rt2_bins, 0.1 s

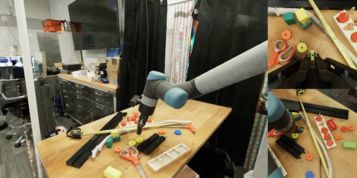R 504 64 61, 24 13 -96, 48 -87 0, 10. Camera 80 514 437, 69 -68 -25, -70 -71 -2

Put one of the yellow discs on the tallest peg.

0 128 128 126 128 128 128 226
